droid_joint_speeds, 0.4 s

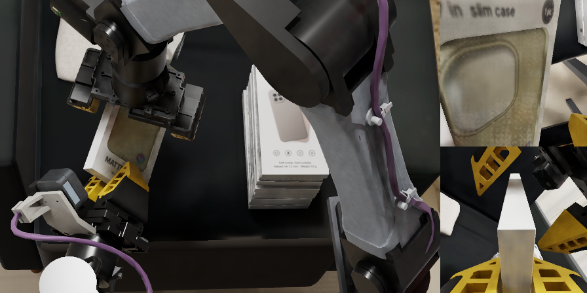R joints 125 188 134 54 57 -45, -256 389 223, 36 93 -1, 65 -25 72, 15. L joints 133 123 64 -32 0 64, -235 457 234, 0 0 -100, 94 -35 0, 92. Camera -276 10 1229, 13 37 -92, 99 -9 10

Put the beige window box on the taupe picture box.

[0.00, 0.00, 0.00, 0.00, 0.00, 0.00, 1.00, 0.00, -0.01, -0.01, 0.01, 0.00, 0.00, 0.00]
